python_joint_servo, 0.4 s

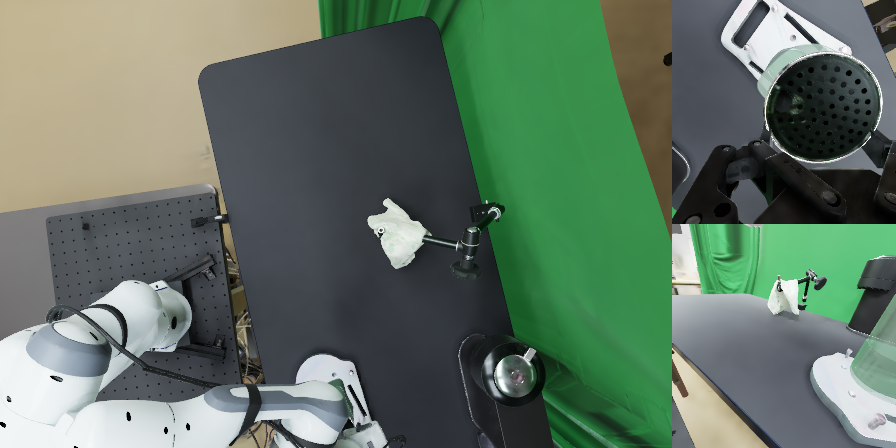R joints -47 -2 13 -132 2 128 -94, 419 -271 252, -1 2 -100, -86 52 2, 78. Camera 474 112 1379, 1 4 -100, 99 -16 0
arm.servo_j([-0.814, -0.041, 0.234, -2.301, 0.035, 2.237, -1.639])
arm.gripper.move(0.078)

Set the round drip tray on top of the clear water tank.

arm.servo_j([-0.815, -0.055, 0.233, -2.324, 0.037, 2.261, -1.657])
arm.gripper.move(0.037)
